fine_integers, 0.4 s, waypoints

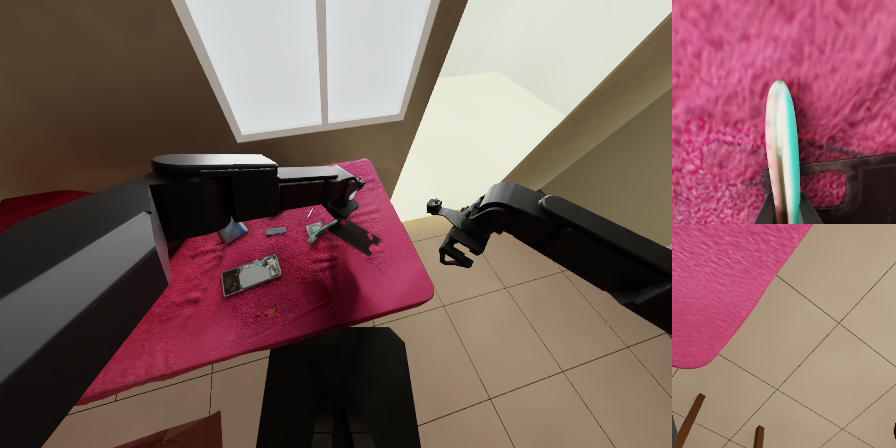R 436 -273 112, 0 0 -100, 79 -61 0, 99. L 584 8 14, -1 -1 -100, -68 -73 1, 10. Base. Camera 220 24 563, 53 -1 -85, 0 -100 1
43644,-27330,11248,-28190,-13780,-43,9936,58354,769,1442,29159,-11478,-40,954,0,0,0

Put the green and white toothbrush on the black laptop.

43645,-27331,11246,-28197,-13788,-43,9936,57489,1735,3356,28749,-12447,-189,292,1,-4,-8
